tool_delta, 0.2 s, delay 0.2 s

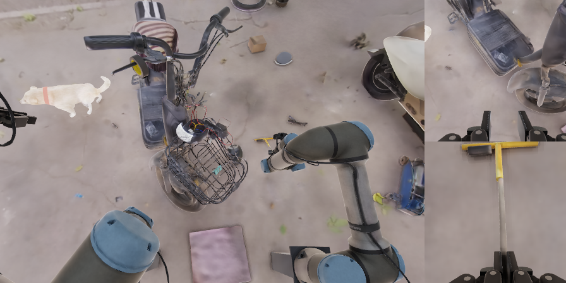R 412 1299 530, 0 99 15, 100 -1 5, 9. L -532 524 328, 18 89 42, 92 0 -39, 32. Camera 1467, 0 90 43, 100 0 0

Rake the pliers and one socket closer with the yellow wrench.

R477500496500499500491 L500500500500500500499
